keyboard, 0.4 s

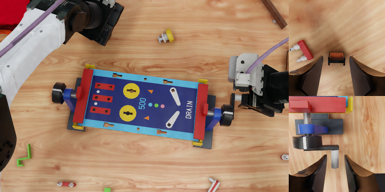R 207 649 158, -64 76 10, 14 -1 99, 33. L -114 725 355, 27 86 44, 84 1 -54, 50. Camera 755, 0 97 24, 100 0 0

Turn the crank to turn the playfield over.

R> r1 x26
